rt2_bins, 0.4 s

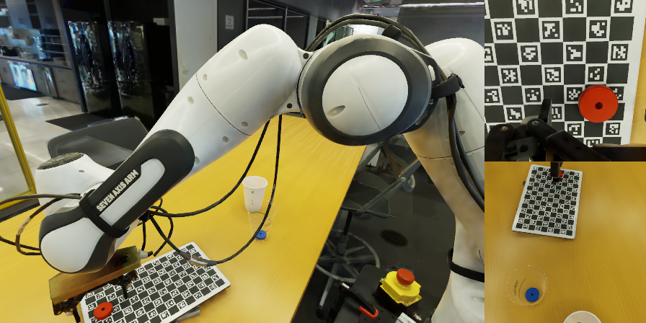R 572 363 27, -7 1 -100, 21 98 0, 83. Camera 120 451 561, 59 -68 -43, -74 -67 4

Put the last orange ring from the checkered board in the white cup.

0 128 128 128 128 128 128 1
